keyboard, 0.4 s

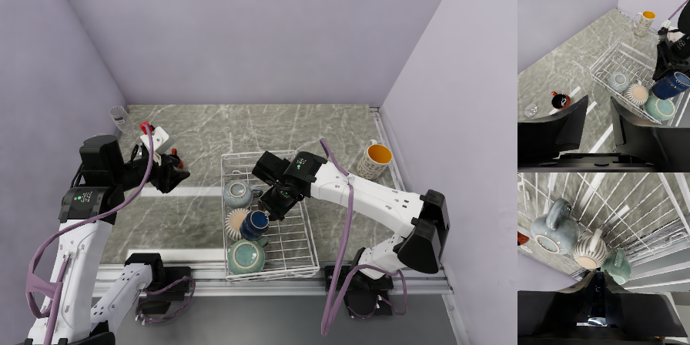R 31 679 268, -15 98 11, 70 18 -70, 15. L -194 561 351, 68 38 63, 68 0 -73, 45. Camera 854, 1 86 51, 100 -1 0

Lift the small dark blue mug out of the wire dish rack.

R> a49 r26 w56 i2 q2 j19 x15
